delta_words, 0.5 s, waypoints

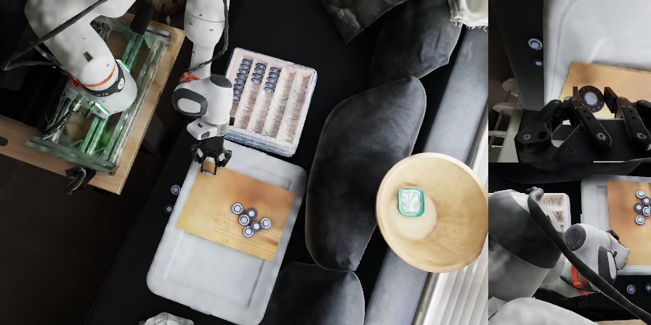R -122 1347 272, -15 77 -63, 98 5 -17, 41. Camera 1200, 0 98 22, 100 0 0

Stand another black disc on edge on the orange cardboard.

R right 1 down 6 tipaway 0 close 40
